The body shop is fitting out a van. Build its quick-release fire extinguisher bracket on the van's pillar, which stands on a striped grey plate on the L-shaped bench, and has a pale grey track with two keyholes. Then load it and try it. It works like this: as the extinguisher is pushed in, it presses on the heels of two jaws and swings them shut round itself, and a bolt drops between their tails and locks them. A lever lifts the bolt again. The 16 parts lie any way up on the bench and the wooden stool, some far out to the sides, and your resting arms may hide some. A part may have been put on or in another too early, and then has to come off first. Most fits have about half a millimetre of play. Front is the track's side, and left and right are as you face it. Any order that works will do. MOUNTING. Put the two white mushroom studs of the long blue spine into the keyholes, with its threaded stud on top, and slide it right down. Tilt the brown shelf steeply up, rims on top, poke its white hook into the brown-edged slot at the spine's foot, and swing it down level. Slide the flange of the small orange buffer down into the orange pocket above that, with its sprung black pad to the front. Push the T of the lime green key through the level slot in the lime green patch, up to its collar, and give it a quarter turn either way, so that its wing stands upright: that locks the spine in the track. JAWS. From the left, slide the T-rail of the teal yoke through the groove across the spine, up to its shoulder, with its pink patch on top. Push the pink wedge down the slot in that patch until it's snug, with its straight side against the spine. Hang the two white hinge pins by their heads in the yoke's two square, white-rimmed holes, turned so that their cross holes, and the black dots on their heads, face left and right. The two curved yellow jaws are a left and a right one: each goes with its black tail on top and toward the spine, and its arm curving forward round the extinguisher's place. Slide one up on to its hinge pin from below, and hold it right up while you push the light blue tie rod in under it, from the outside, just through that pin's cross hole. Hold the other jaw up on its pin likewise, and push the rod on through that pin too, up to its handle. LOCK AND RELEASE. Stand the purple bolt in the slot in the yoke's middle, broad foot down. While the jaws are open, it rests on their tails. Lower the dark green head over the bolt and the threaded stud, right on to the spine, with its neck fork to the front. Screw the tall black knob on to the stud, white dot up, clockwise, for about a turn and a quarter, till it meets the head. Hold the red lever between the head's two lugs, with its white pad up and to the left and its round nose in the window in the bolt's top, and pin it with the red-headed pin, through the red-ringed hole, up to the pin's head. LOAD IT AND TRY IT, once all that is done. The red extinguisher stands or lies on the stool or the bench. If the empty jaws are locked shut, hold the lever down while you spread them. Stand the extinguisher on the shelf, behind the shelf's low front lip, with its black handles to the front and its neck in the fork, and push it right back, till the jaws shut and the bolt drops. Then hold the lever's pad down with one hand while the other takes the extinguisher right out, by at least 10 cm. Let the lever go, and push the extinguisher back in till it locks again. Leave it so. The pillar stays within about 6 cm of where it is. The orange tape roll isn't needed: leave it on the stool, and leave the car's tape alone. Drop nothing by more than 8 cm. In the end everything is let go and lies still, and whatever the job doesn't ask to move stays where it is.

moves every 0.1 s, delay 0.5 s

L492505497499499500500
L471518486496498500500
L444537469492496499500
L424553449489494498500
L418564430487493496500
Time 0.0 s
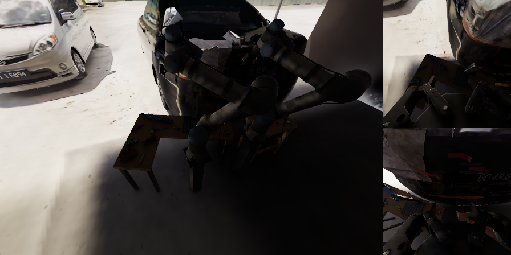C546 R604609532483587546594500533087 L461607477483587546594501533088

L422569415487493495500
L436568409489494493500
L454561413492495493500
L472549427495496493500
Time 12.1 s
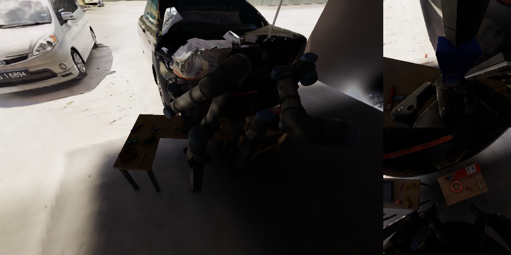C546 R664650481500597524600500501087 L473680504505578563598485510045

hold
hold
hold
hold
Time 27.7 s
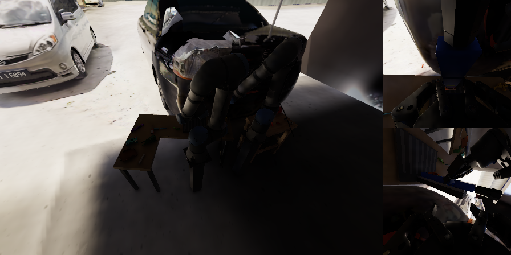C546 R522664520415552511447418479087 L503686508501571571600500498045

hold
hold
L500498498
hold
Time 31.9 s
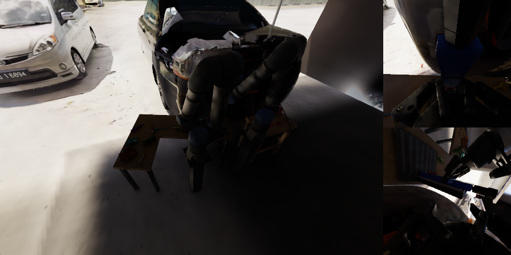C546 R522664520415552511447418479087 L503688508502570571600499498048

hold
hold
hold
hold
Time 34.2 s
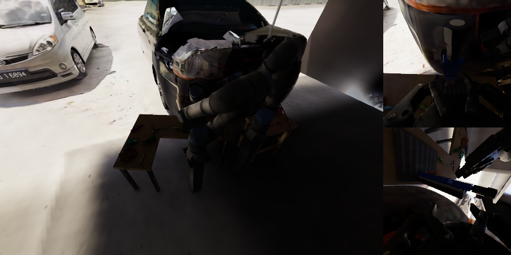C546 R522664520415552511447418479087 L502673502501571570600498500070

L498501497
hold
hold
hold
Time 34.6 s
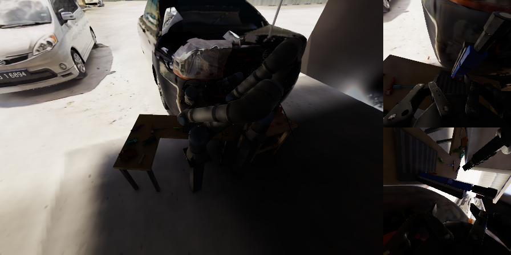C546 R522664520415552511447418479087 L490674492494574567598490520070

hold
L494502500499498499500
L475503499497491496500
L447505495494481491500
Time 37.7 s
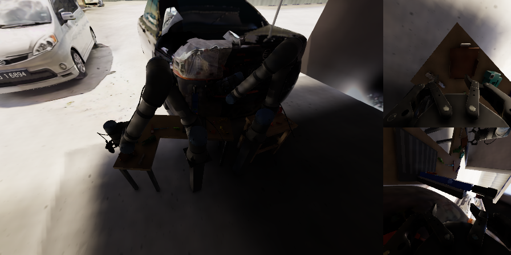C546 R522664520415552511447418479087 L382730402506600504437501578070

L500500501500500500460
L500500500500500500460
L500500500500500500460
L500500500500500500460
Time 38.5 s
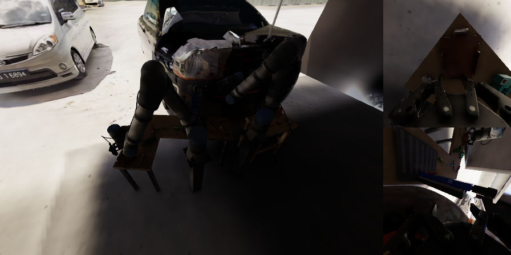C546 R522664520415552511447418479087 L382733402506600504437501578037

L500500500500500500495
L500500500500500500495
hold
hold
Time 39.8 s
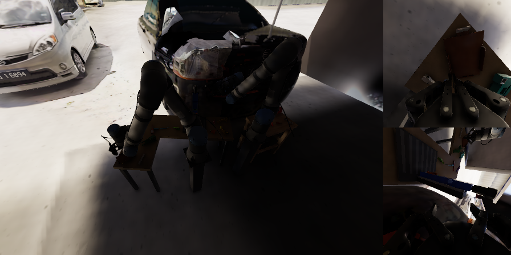C546 R522664520415552511447418479087 L383731402506600504437501578005

hold
L500500500
L500501501
L500502501
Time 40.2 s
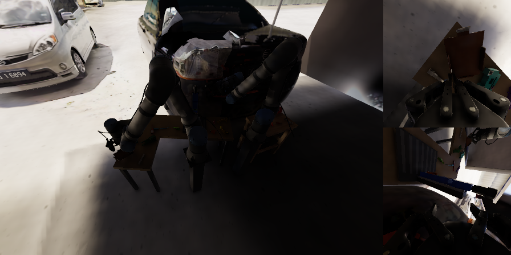C546 R522664520415552511447418479087 L383721402506600504437501578005

L501503501
L502504501
L502504501
L501503501
L501503501
L501503501
L501504501
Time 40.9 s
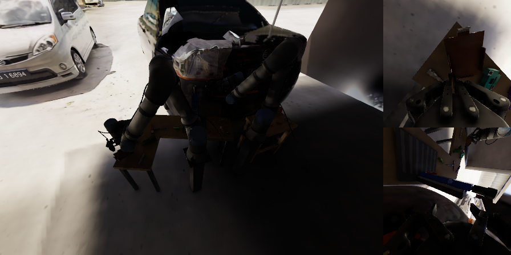C546 R522664520415552511447418479087 L383721402506600504437501578005

L501503501
L501504501
L501503501
L501504501
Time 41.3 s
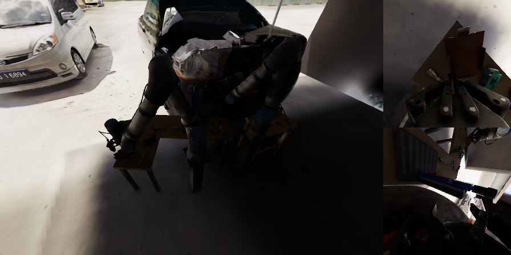C546 R522664520415552511447418479087 L383722403506600504437501578005

L501503501
L501504501
L501503502
L502503502
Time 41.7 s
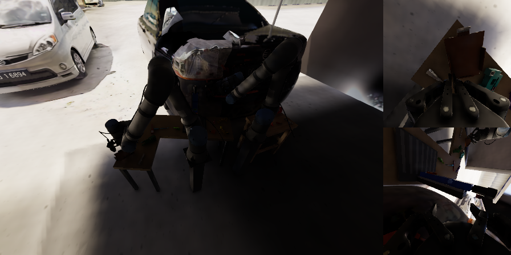C546 R522664520415552511447418479087 L383723403506600504437501578005

L502503502
L502504501
L501504501
L501503501
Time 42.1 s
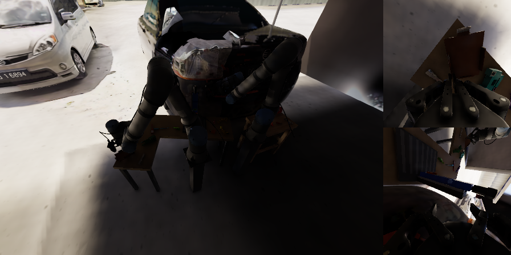C546 R522664520415552511447418479087 L383724403506600504437501578005

L501503501
L501503501
L501504501
L501504501
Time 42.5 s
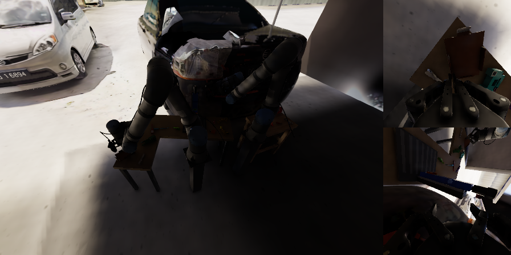C546 R522664520415552511447418479087 L384725403506600504437501578005

L501504501
L501503501
L501503501
L502503502
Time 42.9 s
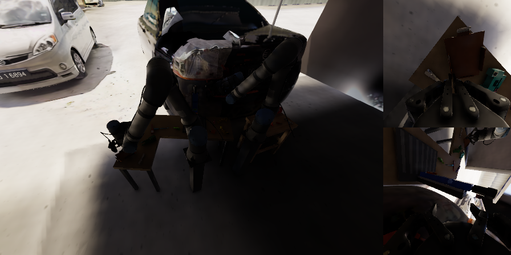C546 R522664520415552511447418479087 L384726403506600504437501578005

L502504502
L502504501
L501504501
L501503501
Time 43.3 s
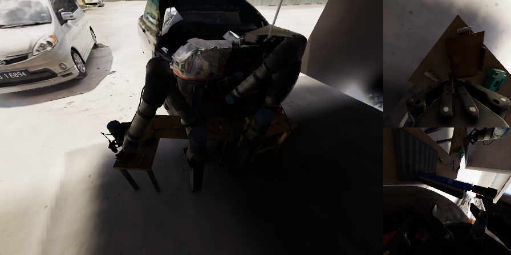C546 R522664520415552511447418479087 L384727404506600504437501578005

L501503501
L501503501
L501503501
L501503501
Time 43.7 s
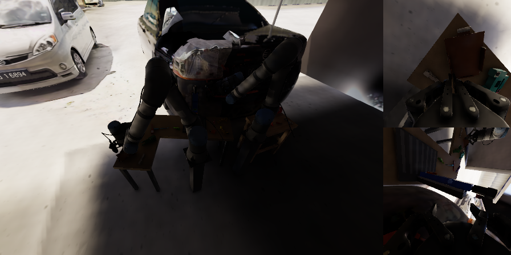C546 R522664520415552511447418479087 L384728404506600504437501578005

L501504501
L501504501
L502504502
L502503501
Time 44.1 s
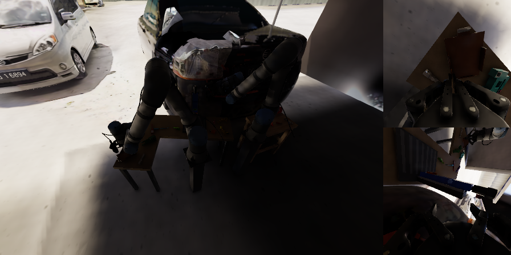C546 R522664520415552511447418479087 L384729404506600504437501578005

L501503501
L501503501
L501504501
L501503501
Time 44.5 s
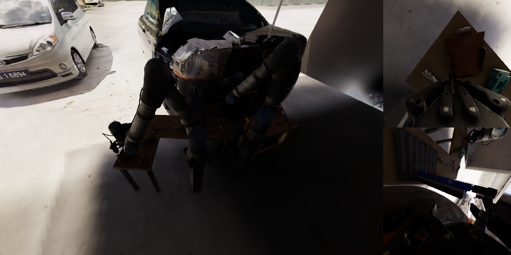C546 R522664520415552511447418479087 L384730404506600504437501578005

L501503501
L501502501
L500503500
L500503500
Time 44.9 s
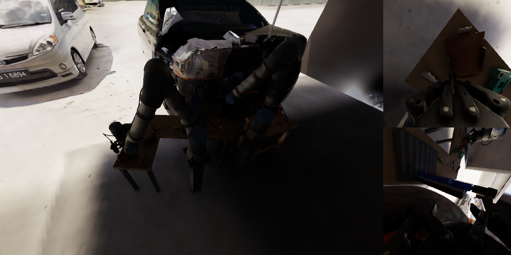C546 R522664520415552511447418479087 L385731405506600504437501578005

L500503500
L500503500
L500502500
hold
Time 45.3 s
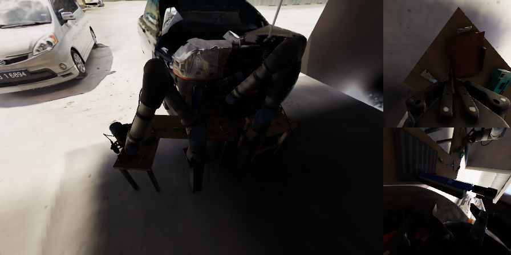C546 R522664520415552511447418479087 L385731405506600504437501578005

hold
hold
hold
L501501500499500500525
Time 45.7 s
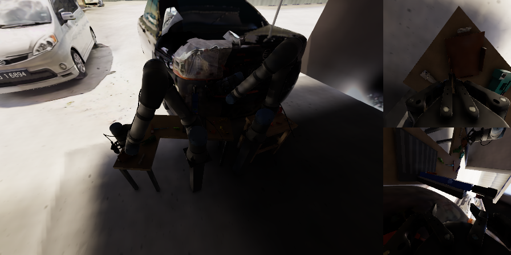C546 R522664520415552511447418479087 L385732405506600504437501578005

L501501500499500500525
L500500500499500500525
L500500500500500500513
hold
hold
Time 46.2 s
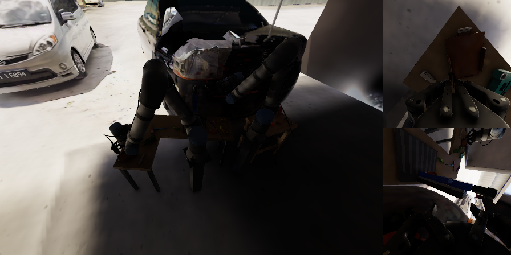C546 R522664520415552511447418479087 L385732405506600504437501578005

hold
hold
hold
hold
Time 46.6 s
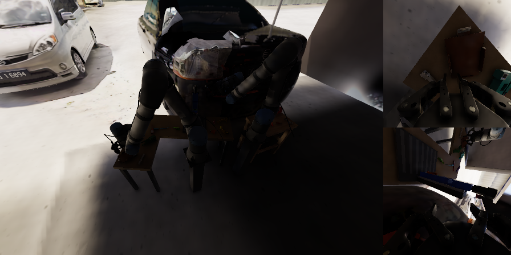C546 R522664520415552511447418479087 L385732405506600503437502578030

hold
L499485500
L498470499
L497472499
L498487499
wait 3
L490492490500496501500
L472477471499486503500
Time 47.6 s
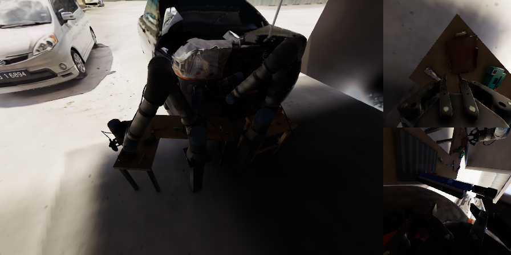C546 R522664520415552511447418479087 L385725405506600503437502578030

L465470463499482503500
L477480476499488502500
L494494493500497501500
hold
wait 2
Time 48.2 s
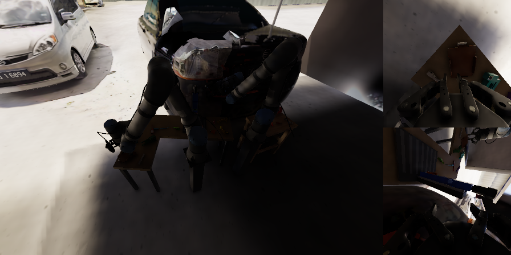C546 R522664520415552511447418479087 L379721399504600503430501572030

hold
L500514500500500499500
L501541501500500498500
L503554502500500497500
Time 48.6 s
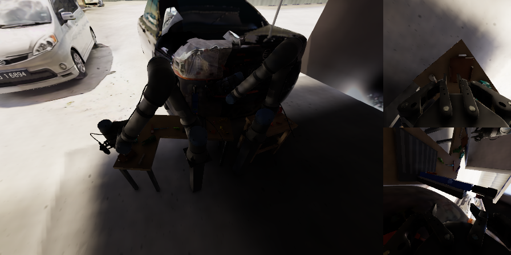C546 R522664520415552511447418479087 L375717395502600503426500567030

L504537502
L502512501
hold
hold
hold
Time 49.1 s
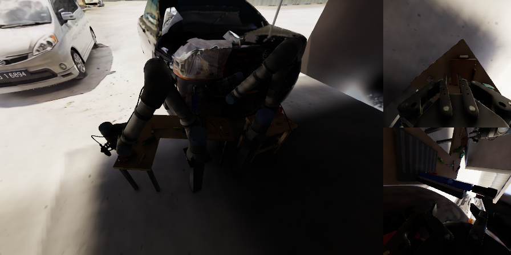C546 R522664520415552511447418479087 L375725395503600503426501567030

L501501500500500500470
L501501500500500500470
L501500500500500500471
L500500500500500500487
hold
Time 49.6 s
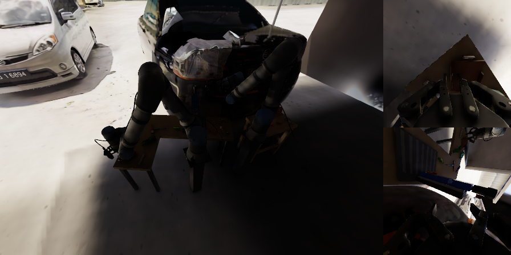C546 R522664520415552511447418479087 L376731395505600503426502567030

hold
hold
hold
hold
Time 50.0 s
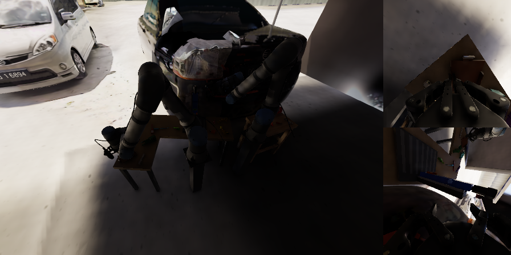C546 R522664520415552511447418479087 L376731395505600503426502567004

hold
hold
L500488500499501499496
L500477500
L500467501
L500467500
L500478500
L499490500
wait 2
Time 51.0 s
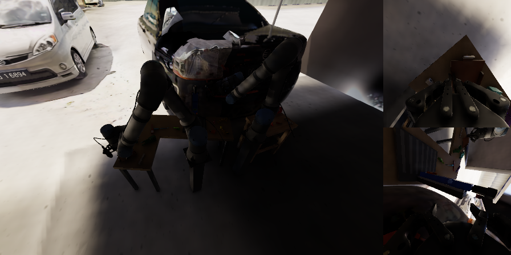C546 R522664520415552511447418479087 L376727395506600502426503567004

hold
hold
L503497504501501500496
L511489513502505498496
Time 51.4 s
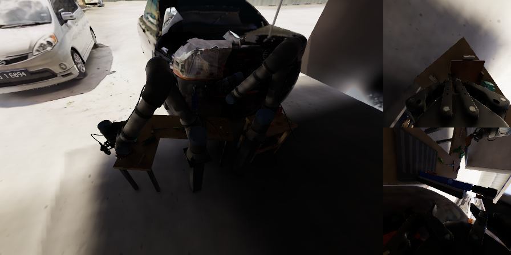C546 R522664520415552511447418479087 L376720395506600502426503567004

L524478526503511496496
L537467539504517493496
L551460548505522492496
L563454553507525491496
L575451555508527490496
L583449553509528489496
L590451548509529489496
L592454541509528489496
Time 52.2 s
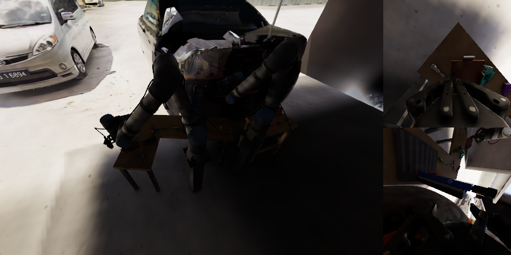C546 R522664520415552511447418479087 L386711405512599505437504578004

L591459534509525490496
L584465526508522491496
L572472519507519492496
L555480512506515494496
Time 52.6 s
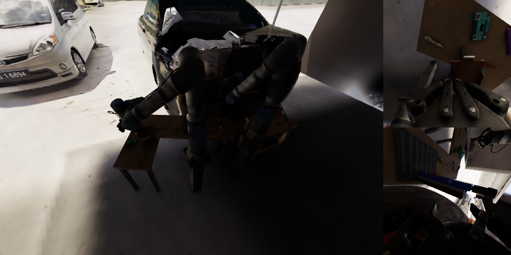C546 R522664520415552511447418479087 L413694425527596508467502595004

L535488507504509496496
L516495502502503498496
L504499501
hold
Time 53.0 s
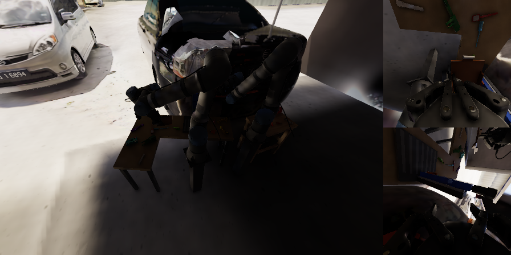C546 R522664520415552511447418479087 L445679437541591507498493600004

hold
hold
hold
L503501504501502499496
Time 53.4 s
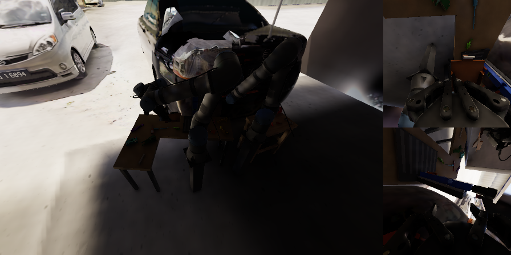C546 R522664520415552511447418479087 L457675439546588507508488599004

L510502516503507497496
L521505531505515494496
L534508545508522490496
L547510553509527487496
L559511556509529484496
L568511553508529483496
L573512547507528483496
L573511538506526484496
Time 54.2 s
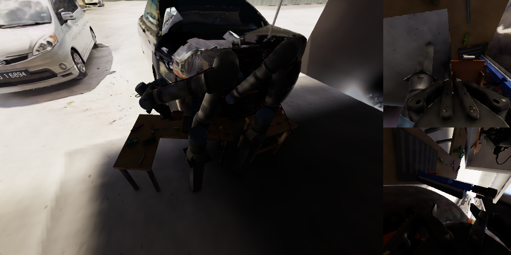C546 R522664520415552511447418479087 L461676446551586505518484597004

L566510528505523486496
L554508518503518488496
L535506510502511493496
L516503504500505497496
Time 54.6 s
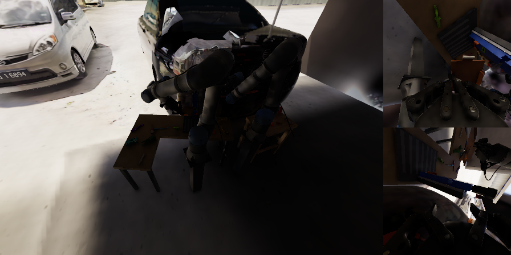C546 R522664520415552511447418479087 L483680466567574492546467582004

L504501501
hold
hold
hold
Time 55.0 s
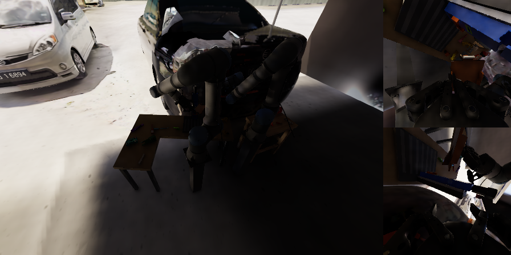C546 R522664520415552511447418479087 L505683476574563477559454566004

R500507486493498498500
R501521454479495492500
R505531425467492487500
R508526429469493487500
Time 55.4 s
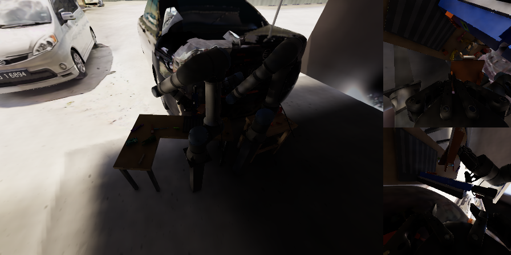C546 R522664520415552511447418479087 L508684477575562475561453564004

R506513462484496493500
R502503489495499498500
hold
hold
hold
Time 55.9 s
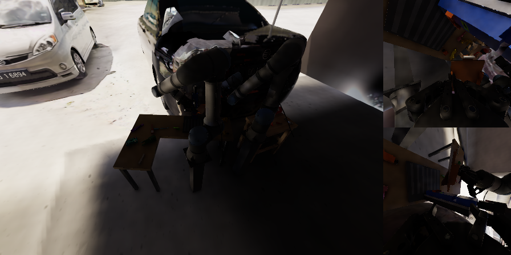C546 R523671503421561490439421498087 L508684477575562475561453564004

hold
R489509499500500499500
R469524494500501498500
R460531490
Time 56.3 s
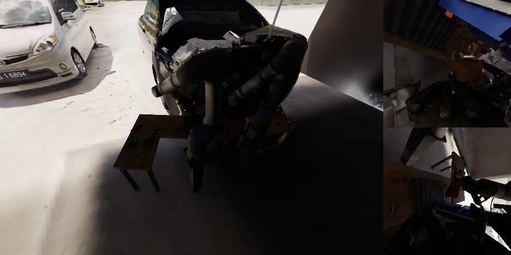C546 R524673496424563483436423504087 L508684477575562475561453564004

R474521492
R492506498
hold
hold
hold
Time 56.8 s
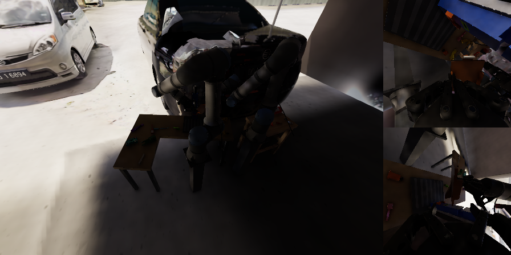C546 R518678495425564483435424504087 L508684477575562475561453564004

hold
R500499500500500500460
R500500500500500499460
R500500500500500499460
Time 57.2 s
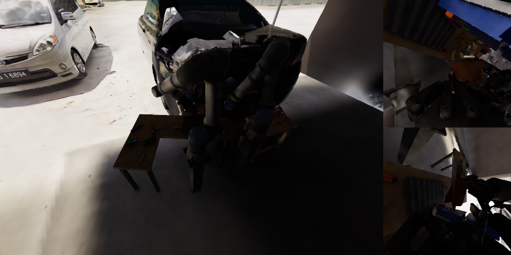C546 R514682494425564483435425504087 L508684477575562475561453564004

R500500500500500500460
R500500500500500500460
R500501499499500500460
R500501500499501499469
